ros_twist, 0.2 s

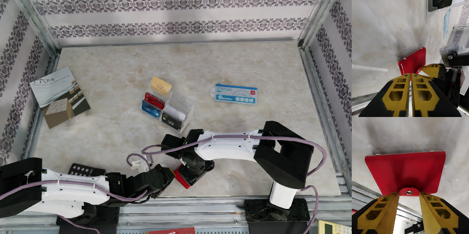R 120 -54 31, -3 -5 -100, 66 -75 2, 37. L 113 32 52, 46 -59 -67, 38 -55 74, 0. Camera -159 -12 942, 49 2 -87, -1 -100 -4

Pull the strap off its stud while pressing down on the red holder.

right_twist: {linear: {x: 0.000, y: 0.001, z: 0.002}, angular: {x: 0.01, y: 0.01, z: 0.00}}
right_gripper: {position: 0.032}
left_twist: {linear: {x: 0.000, y: 0.002, z: -0.001}, angular: {x: -0.01, y: 0.00, z: 0.00}}
left_gripper: {position: 0.000}
